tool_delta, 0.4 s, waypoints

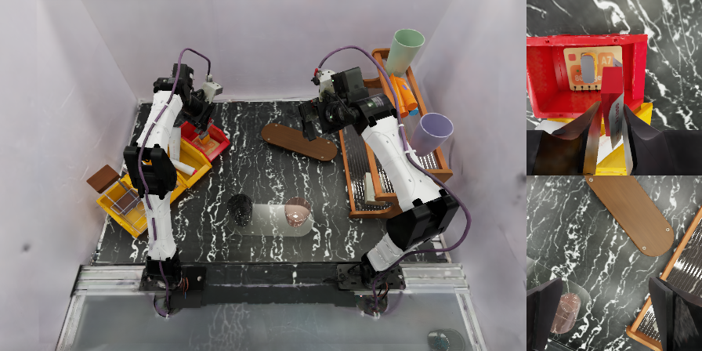R 145 661 547, -35 72 60, 89 5 46, 89. L -231 794 669, 29 89 36, 78 0 -63, 16. Camera 947, -2 86 50, 100 2 0

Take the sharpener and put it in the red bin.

R505512512493502500499 L501501501499501499484
